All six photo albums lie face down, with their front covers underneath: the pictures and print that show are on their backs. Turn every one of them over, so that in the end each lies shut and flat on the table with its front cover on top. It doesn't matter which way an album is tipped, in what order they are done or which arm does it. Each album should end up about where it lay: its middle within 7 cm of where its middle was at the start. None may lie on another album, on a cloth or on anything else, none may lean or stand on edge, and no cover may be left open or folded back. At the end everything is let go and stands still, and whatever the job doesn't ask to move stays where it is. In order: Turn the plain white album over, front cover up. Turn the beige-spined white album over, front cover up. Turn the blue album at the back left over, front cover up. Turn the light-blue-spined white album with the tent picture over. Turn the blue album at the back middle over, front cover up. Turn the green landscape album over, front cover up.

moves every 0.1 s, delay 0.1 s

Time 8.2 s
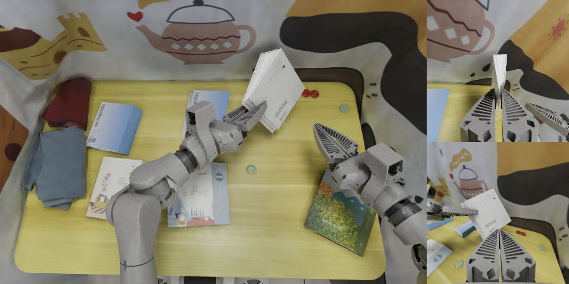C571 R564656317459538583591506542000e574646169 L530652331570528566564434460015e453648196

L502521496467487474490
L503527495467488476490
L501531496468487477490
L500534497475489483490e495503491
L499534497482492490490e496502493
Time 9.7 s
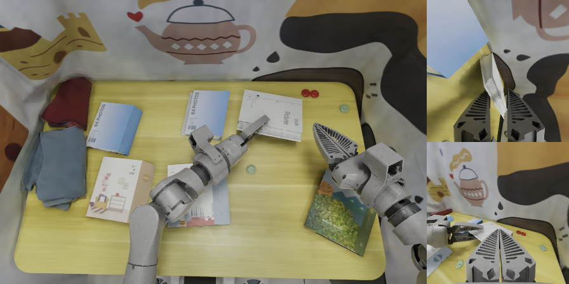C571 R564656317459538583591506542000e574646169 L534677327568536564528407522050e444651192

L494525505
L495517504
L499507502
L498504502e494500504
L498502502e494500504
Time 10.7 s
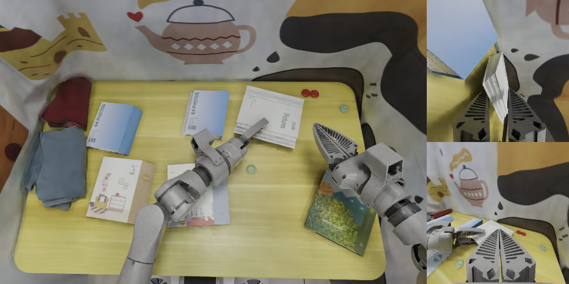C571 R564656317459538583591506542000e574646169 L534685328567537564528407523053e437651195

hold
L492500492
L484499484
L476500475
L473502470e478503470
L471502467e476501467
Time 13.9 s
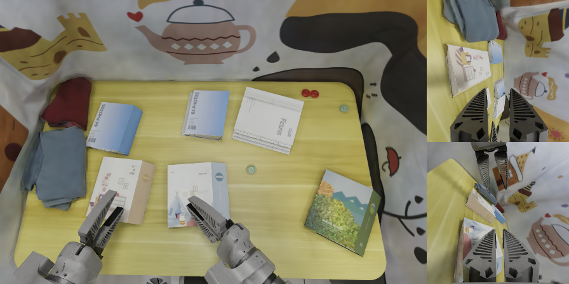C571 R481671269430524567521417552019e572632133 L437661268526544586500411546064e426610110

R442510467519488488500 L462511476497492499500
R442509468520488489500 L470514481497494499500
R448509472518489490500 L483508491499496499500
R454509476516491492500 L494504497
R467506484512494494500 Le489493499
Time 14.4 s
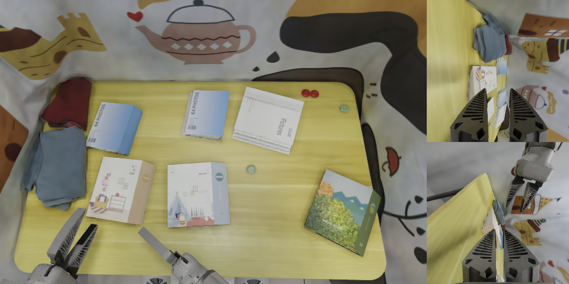C571 R451676251421519558494403523019e566634134 L423664259518546587493413548064e424597105

R476505489509496496500 Le486493499
R488502496505499498500 L498502499
R496501501
R500500502
hold
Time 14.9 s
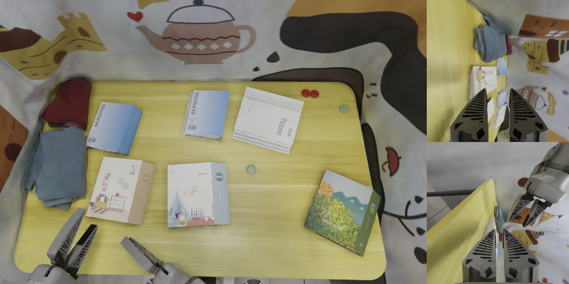C571 R443677246419517556488401512019e563636135 L423664259518546587493413548064e421595105

hold
hold
hold
hold
hold
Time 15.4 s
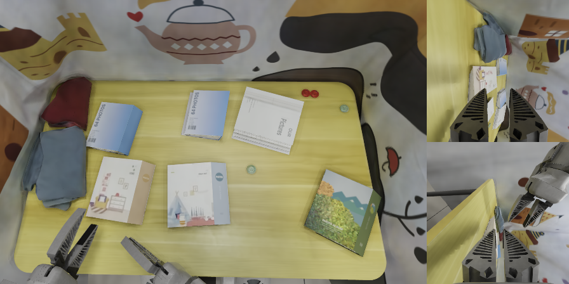C571 R443678246419517556488401512019e562636135 L423664259518546587493412548064e421595105

R493508506
R485515512
R482514516
R482510516
R490505515
R498502515
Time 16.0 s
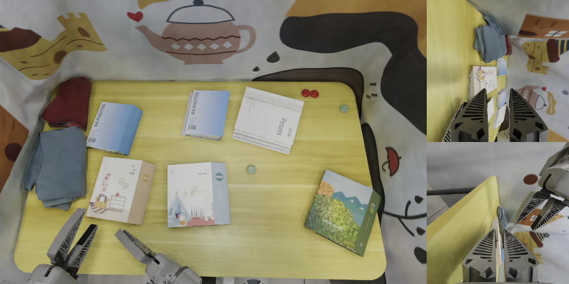C571 R436684252419517556488401512019e556641140 L422664259518546587493413548064e421595105

R501501513 Le494497500
R501501511 Le494497500
R501498508
R501495505
R501491505 L500502501
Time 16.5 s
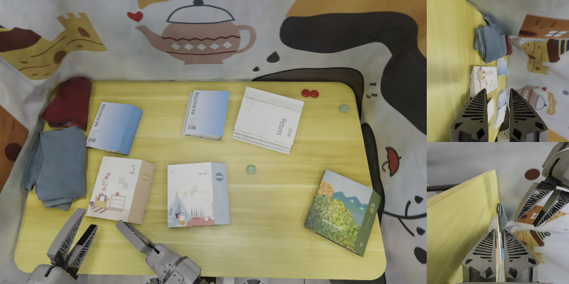C571 R436684257419517556488401512019e555643144 L422665259518546587493413548064e419595105

R501489505 L501505501
R501489506 L501510502
R501488506 L500513502
R502486507 L500518502
R502485507 L502521503
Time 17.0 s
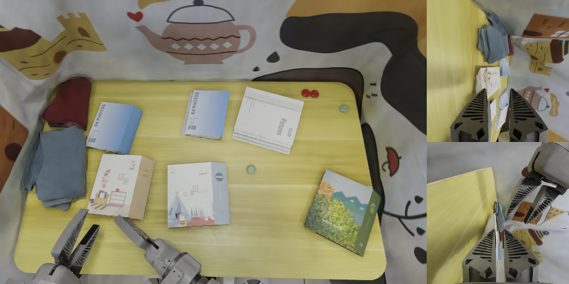C571 R436679260419517556488401512020e555643144 L422669259517546587493413548064e419598106

R501485507 L503525503
R501484507 L503527504
R501484509 L505519521
R502484509 L508509539
R502483510497499501500 L506501544
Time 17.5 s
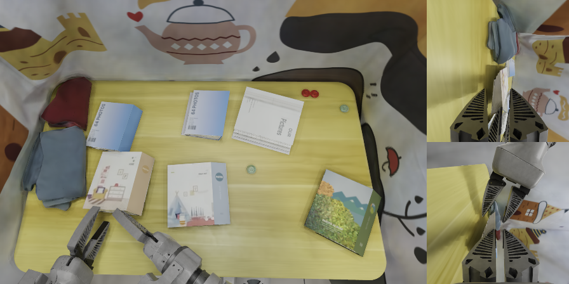C571 R437672263419517556488402512020e555644146 L424681264518547586492413549064e418607110

R501483511494499501500 L504498539
R501483511493499501500 L503496531501500501496
R501484511493500502500 L502495526
R501486510495500502500 L501494519501500500477
R501487509495500501500 L501493514500500500480
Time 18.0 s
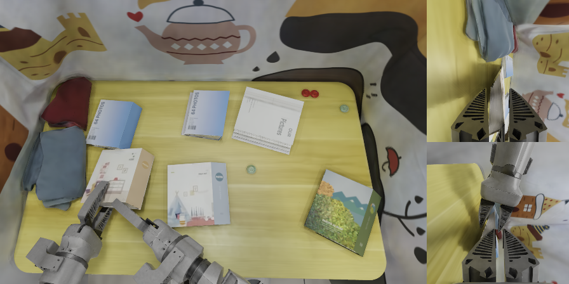C571 R438666269419522554489403523020e554646150 L426680279518546587493413548054e417622120

R501490508496499501500 L500496507500500500460
R500491508497499501500 L501495504501500500463
R502493503 L500498501501500500475
R504493499 L500498501500500500476
R509495490 L500499501500500500476
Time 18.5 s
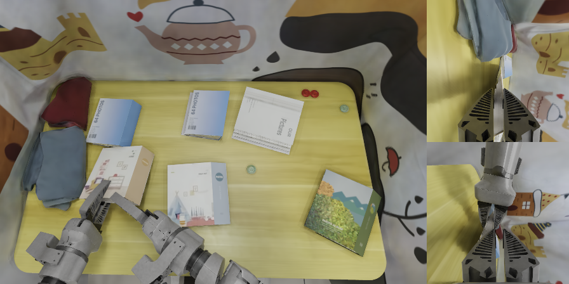C571 R438663272418524552490405529020e552647152 L426680281518546587493413548025e416624122

R512499482 L500498501500500500476
R508501486 L500498501
R502501492 L500498501
R500500497
R500499498
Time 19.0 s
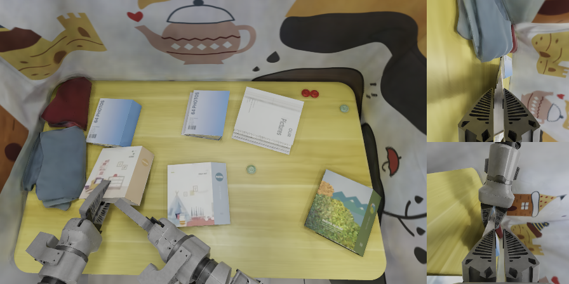C571 R442662268418524552490405529020e555645149 L426679281518546587493413548025e416624122

R500499498
R500500498
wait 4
R511499497 L500496499502500500490
R523498494 L500492499504500500490
R537497494 L500488496508501501490
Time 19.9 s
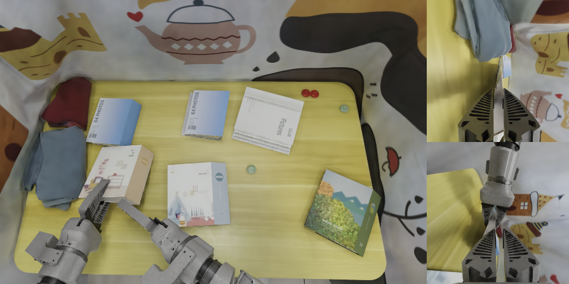C571 R445662267418524552490405529020e558644148 L426678282518545588493412546025e416623121

R546497495 L500486494511502502490
R543498497 L499488491514504510490
R536499498 L500488491516505517490
R519499498 L502490489517506527490
R504501497 L502491488517507534490
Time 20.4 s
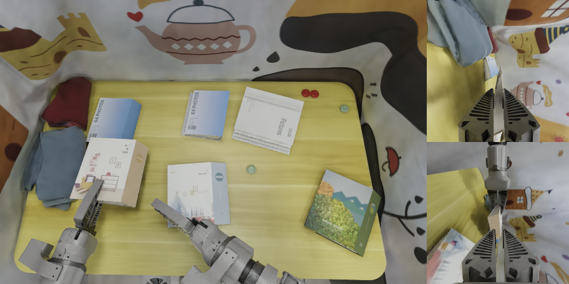C571 R465660267418524552490405529020e571640146 L426668280517524595513403522024e417619118

R499500498 L497492488517506543490
L497493488517505549490
L497494487515503553490
L497496486513501554490e517501498
L497498486511501555490e516501498
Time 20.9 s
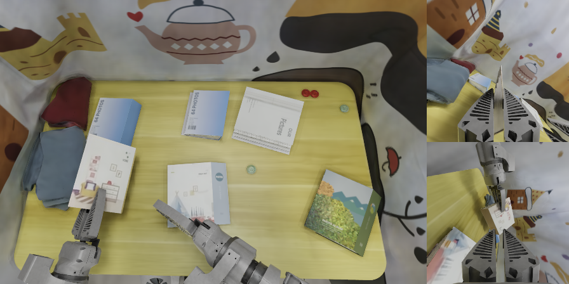C571 R466660267418524552490405529020e573639145 L427663275514509599583445493024e420618116

L497500486510501555490
L495502487508500555490
L496502488507500555490
L496504488505501556490e507492493
L496507487504502557490e505487491
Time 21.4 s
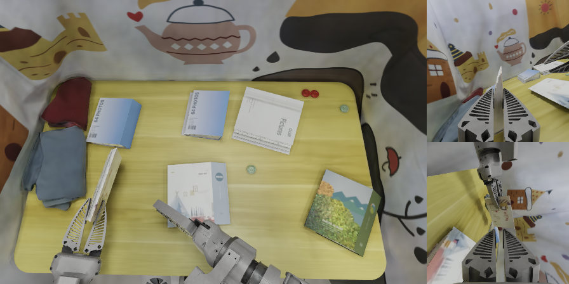C571 R466660267418524552490405529020e573639145 L428664269510506599591540489024e427617115

L497509486502504558490
L498511486500504558490
L496513487498504552490e498478487
L492516487497504548490e488476487
L493515488496504534490
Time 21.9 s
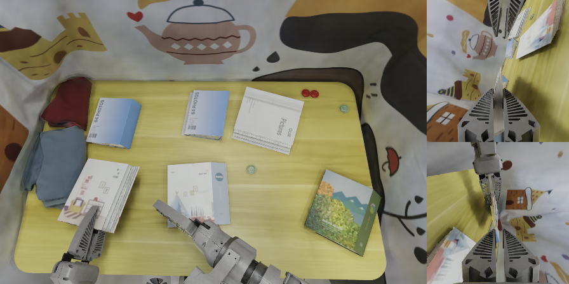C571 R466660267418524552490405529020e573639145 L429671264509514599523596485024e430612111

L495516490495502522490
L496515492495501512490e489491497
L495513493496499505490e485493498
L496513494497499503490
L497512494497499502490
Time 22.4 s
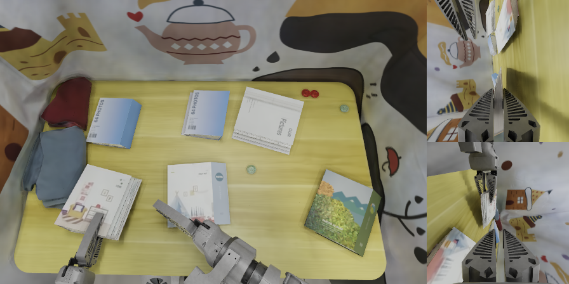C571 R465660267418524552490405529020e573639145 L428678260508523597495597478024e425606109

L497510495
L496508495e492498500
L496508497499500501528e491500501
L497508498500500501528
L497510500500499500524
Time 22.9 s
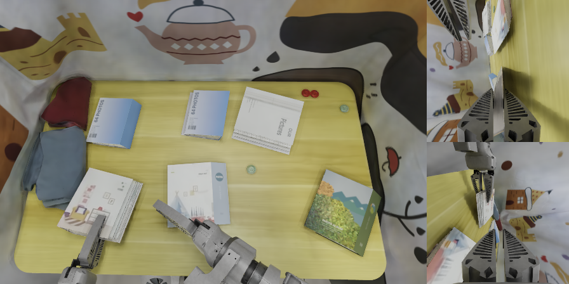C571 R465660267418524552490405529020e573639145 L428681259508525597494597476037e423606109

L498512501
L497510501
L497507501
L496504489
L495501477e494482492
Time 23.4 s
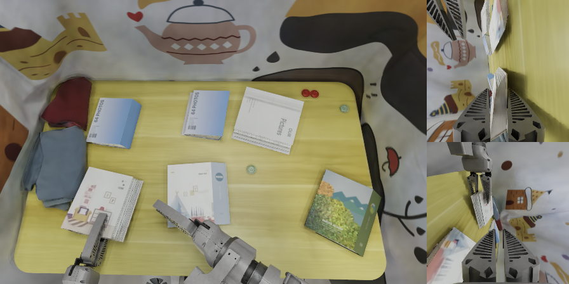C571 R465660267418524552490405529020e573639145 L428684259508524597495597476050e423608110

L493503464e494472488
L494504458
L493504454
L491504453
L493505469
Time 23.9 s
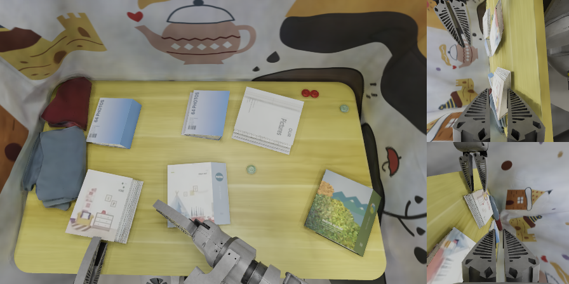C571 R465660267418524552490405529020e573639145 L427683243508523597495597477050e421597105

L496506486
L497503496
L497503497
L497503497
L497503497
L497502497
L498501498
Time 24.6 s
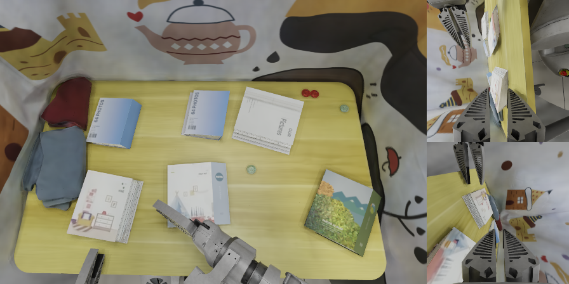C571 R465660267418524552490405529020e572639146 L426684238507524597494597476050e422593104

hold
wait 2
R488506512501501499500 L497486518499501499500
R477512523503502499500 L495472535498502498500
R469517544505504498500 L499462555497503495509
R462519553506505498500 L500461567496503494509
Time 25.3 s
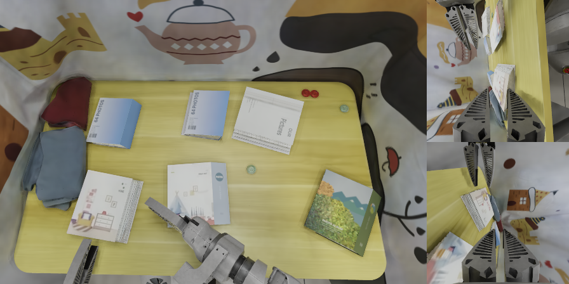C571 R458664270418525552489404527020e567643150 L422679246507528596496596472052e418594105

R459518558507505498500 L501462574497504494510
R458517558507505498500 L501465575498505494507
R462515553506505498500 L499471575498504495509e456553546
R465512548505504498500 L497474576498503496507
R474509538504503499500 L496479576497503496505
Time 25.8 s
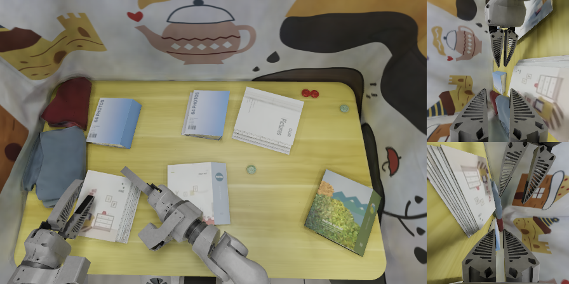C571 R437676292423523559485403519020e548651167 L420666280514536592505593463066e403612120

R481505530504503499500 L494483576497503496500
R492502518502502499500 L494488570498503497500
R498498509 L496493564498503497500
R502498506 L497500549498502497500
R502499505 L497502537
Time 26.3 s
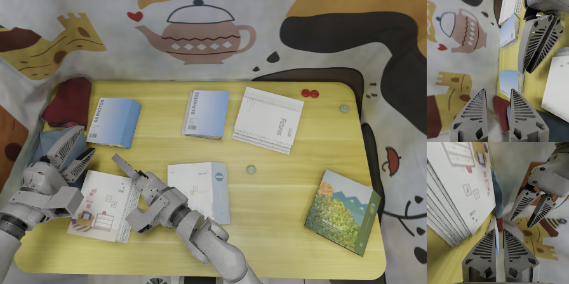C571 R430678301424522561484403516020e540652175 L416663311521541589509590456069e388629150

R502499504 L500502519
R502499504 L501499507
R502499504 L502499501
R502500503 L503500501
R502500502 L503499501
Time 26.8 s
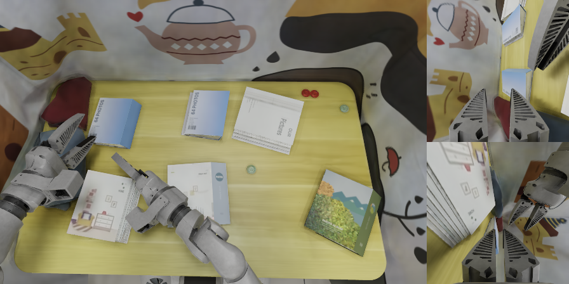C571 R430678301424522561484403516020e540652176 L415664318521541589510589456069e386631159

R501500502 L503499501
L503500500
L502500500
hold
hold
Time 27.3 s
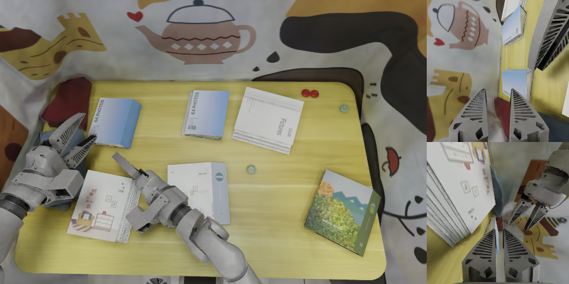C571 R430678302424522562484403516020e540652177 L416664318521541589510589456069e386632159

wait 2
R493507505
R486515511
R481514512
R481509513
R488504513
R496502513
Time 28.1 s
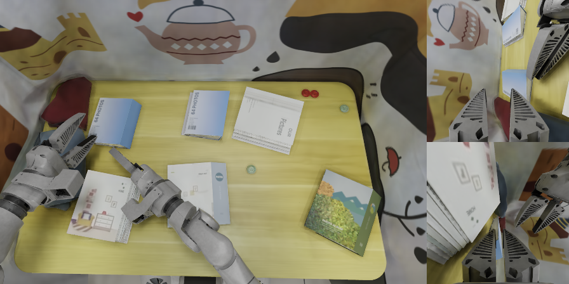C571 R424684308425522562485403517020e535652182 L416664318521541589510589456069e386632159

R499500511
R499499509
R498496505
R499493504
R498491503 L501503499
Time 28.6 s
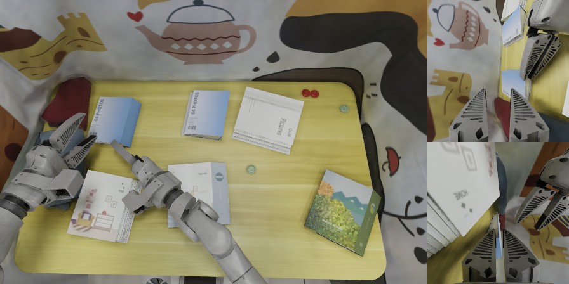C571 R425684313425523562484403516020e534651187 L416664318521541589510589456069e386632159

R498488504 L501506499
R498487505 L501511498
R499486506 L500515497
R499485507 L501521497
R498484508 L501524496
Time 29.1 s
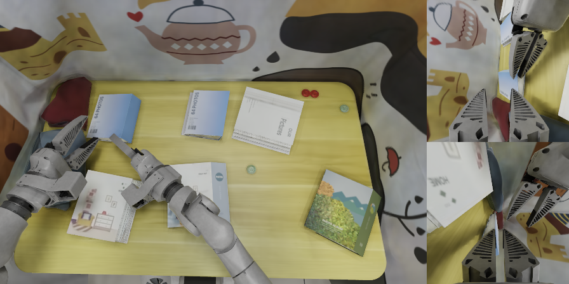C571 R425679317425523562484403517020e534651190 L416668318522541589510589456069e386632159

R498483508 L501528495
R498482508 L501530495
R499483509 L506523516
R499483510 L510513536
R499482511497499501500 L507499545
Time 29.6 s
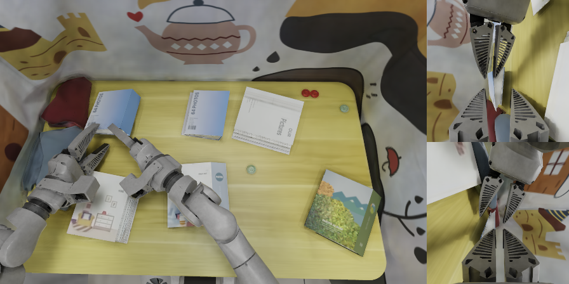C571 R426672322425523562484403517020e533650194 L419681320522542588510589455069e388634162

R499482512493499502500 L503495542
R498482512491499502500 L502494534500499500495
R498483511492499502500 L501493529500499500495
R497484510493499502500 L500492521500499500475
R498487509494499501500 L499493516500499501479
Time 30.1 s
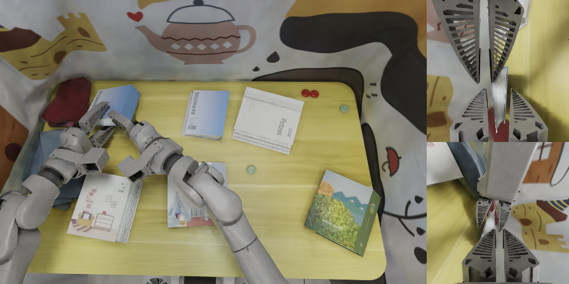C571 R427666329425529559487405530020e530648201 L422680337522542588510589455057e389638178

R498490508495499501500 L499496509500499501460
R498493507496499501500 L498498504501499500461e496497503
R499495500 L498500501500500500473e496497501
R501495495 L498500500500500500474
R505497487 L499500500500500500474
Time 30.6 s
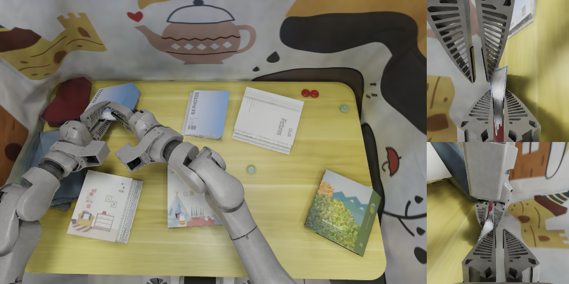C571 R428662332424532557488408536020e528646205 L422678340522542588510589455027e388637181

R509501480
R507502485
R502503492
R500502496
R499501497
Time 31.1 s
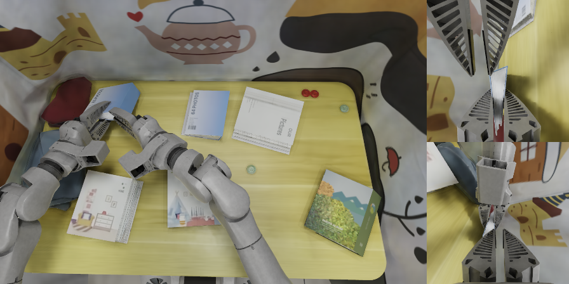C571 R430662328424532557488408536020e530648201 L422678340522542588510589455027e388637181

R499501497
R499501497
R499500497
R499500498
hold
hold
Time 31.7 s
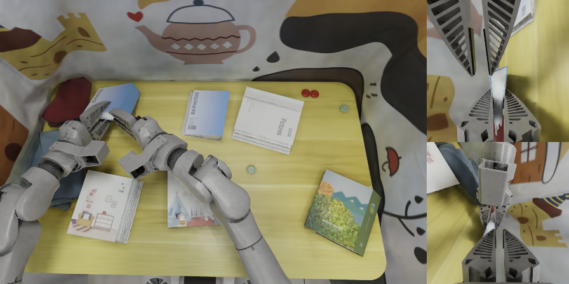C571 R430662327424532556488408536020e531649201 L422678340522542588510589455027e388638181

hold
R511499496 L500494499503500500490
R522499492 L500489499505500499490
R539498494 L502483497509499496490
R548497495 L503477497513498493490
R547497498 L504477494515497485490
R539498499 L503478494516496478490
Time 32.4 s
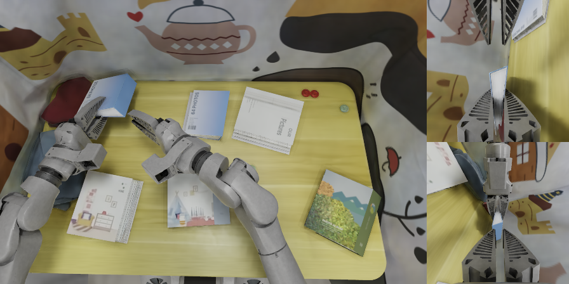C571 R446660325424532556489408536020e539651198 L422669340522525594518594470027e391639176

R522499500 L502482492513496469490
R507501500 L502483492510496462490
L501485492506498456490
L502487493503501453490
L502488493500503452490
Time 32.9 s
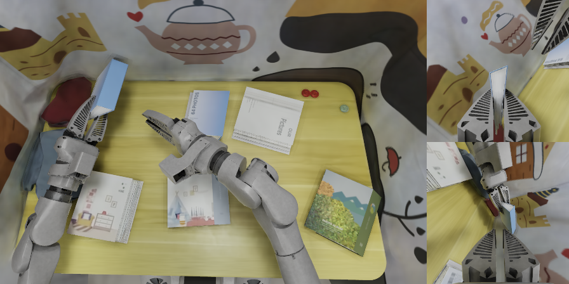C571 R454660325424532556488408536020e544651197 L422659336521493598574567488027e400645172

L504490493498505452490
L505494492495506452490
L506498492492507453490
L507503491488508454490
L507505491486508455490
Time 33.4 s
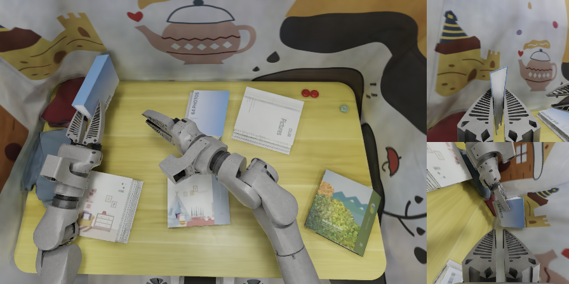C571 R454660325424532556488408536020e544651197 L420655332518484597597486480027e410648170

L508508490483507455490
L509510490480506454490
L509513490477503457490
L511515490476502459490
L512517490475500466490e518503495
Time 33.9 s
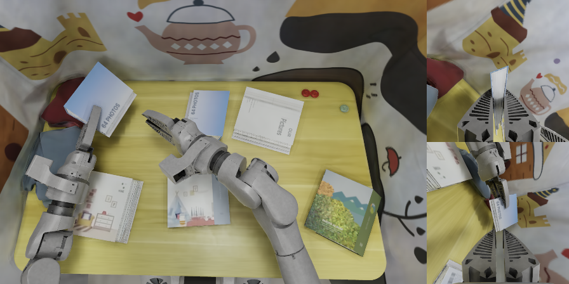C571 R454660325424532556488408536020e544651197 L418660329517503598554416494027e416648161

L512517492474498472490e519505504
L510514494476497481490
L509513495478496486490
L507510497483497493490
L505508499487499499490e496503515
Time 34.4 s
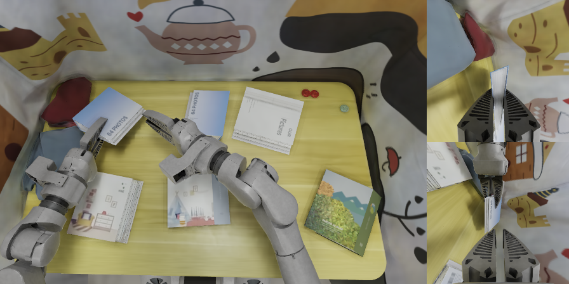C571 R454660325424532556488408536020e544651197 L420673324518540590517409537027e424650164

L504506500491500501490e489501510
L502504500494500501490
L502502500497500501490
L504499501
L504502503500501500540e492499501
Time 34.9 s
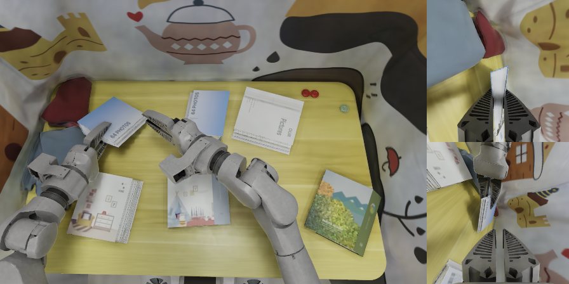C571 R454659325424532556488408536020e544651197 L421678323516552584516415550027e422651168

L504505504500501500540e491499501
L504510505500500500536
L505512506500500500510
L505510505
L504505505
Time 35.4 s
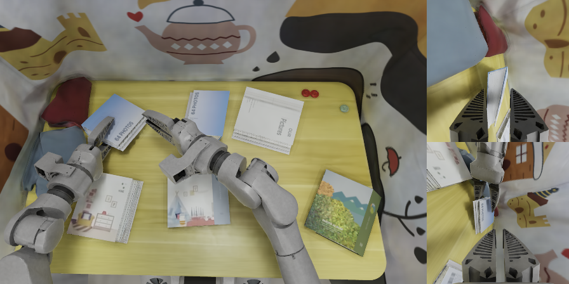C571 R454659325424532556488408536020e544651197 L421682325516553583517415551067e421651168

L501498493
L499494481
L497491468
L498491461
L497492457e495486458
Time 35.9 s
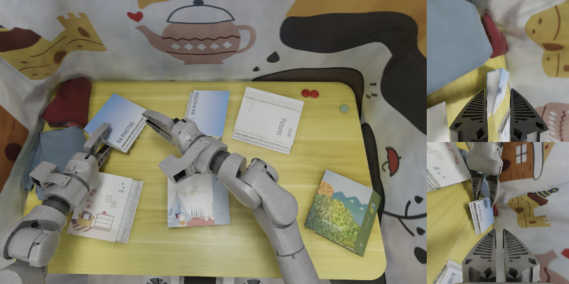C571 R454659325424532556488408536020e544651197 L419680317516552584516415550067e421649161

L498493456e494483456
L498496473
L501499490
L502498499
L502497500
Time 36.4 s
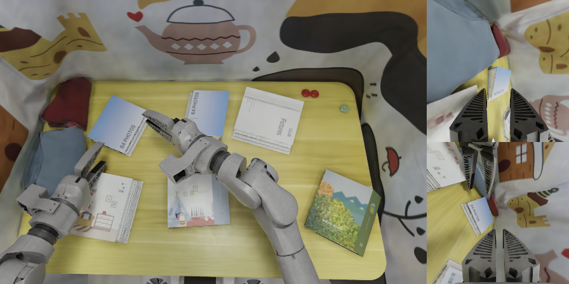C571 R454659325424532556488408536020e544651197 L418679304516553583517415551067e420644148

L502497501
L501498501
L501498500
hold
hold
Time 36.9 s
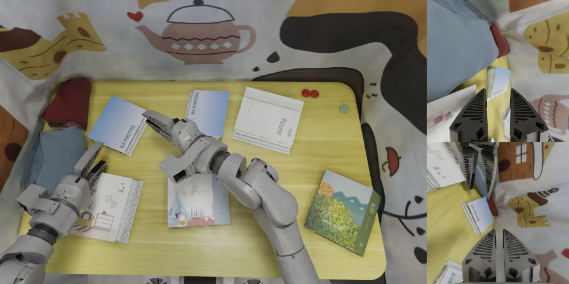C571 R454659325424532556488408536020e544651196 L418678304516553583517415550067e419644147

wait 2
R509504485501501500500 L512493488502504497500
R518508471502502499500 L523486475504507494500
R528514454503503499500 L535486459504510491500
R534517443503503499500 L542488450504512489500
R535522436502503498500 L545493446503514488495
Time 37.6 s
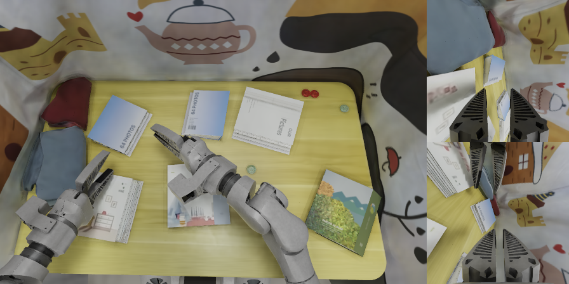C571 R461661313426530560489406532020e549652181 L429671294530544584512410543067e419639138

R535522436502503498500 L545497446502514487495
R534522435502503498500 L545502446501514487495
R534522434502503498500 L545504446501515486500
R533522433502503498500 L540506450500514487500e483482488
R533522433502503498500 L536509455499513489500e481486493
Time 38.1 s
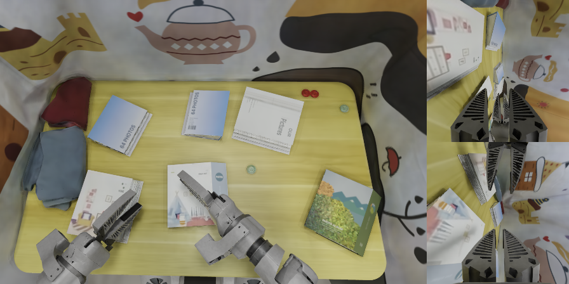C571 R479669284431527567488404526020e561642145 L451669269559529576499407536061e416628125

R533521434502503498500 L529510465498510492500
R534521435501503498500 L522511474498508494500
R533519442501504498500 L512507486499504497500
R530518448501504498500 L505504494e485493500
R524515461500503498500 L502501499e483491500
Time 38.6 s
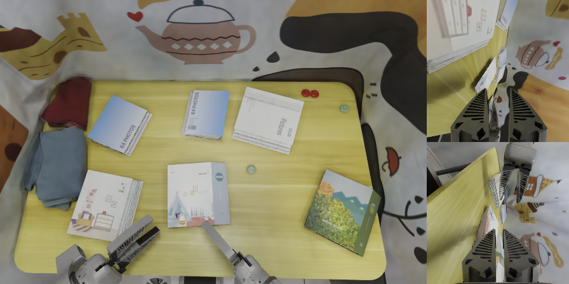C571 R495677254435525572486403521020e568620120 L461672257571523567493408538061e410624124

R519512471500502499500 L500504498
R512506486 L501503499
R507504496 L501502500
R504501502 L501502500
R504501502 L501501500
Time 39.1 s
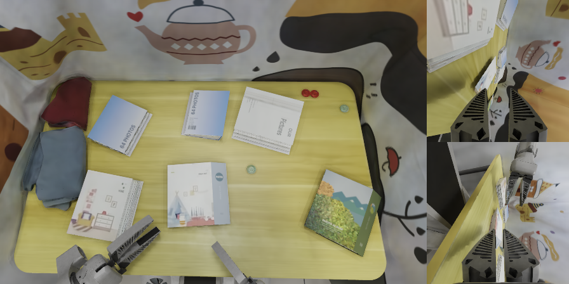C571 R500681244436525573486403521020e568611114 L461672257571523567494408538061e407622124

R504500502
R502500502
hold
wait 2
R494507507
R488514513
